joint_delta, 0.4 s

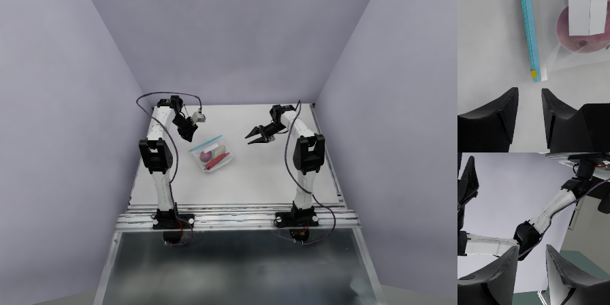R joints 10 121 106 -80 -59 65, 349 -80 204, -21 83 -52, -89 -39 -26, 30. L joints -4 126 123 -83 25 60, 419 237 134, 2 -43 -90, -90 -40 17, 26. Camera -152 13 951, 50 1 -87, -1 -100 -2

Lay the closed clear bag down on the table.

R500500500500500500499 L483451484541453493501
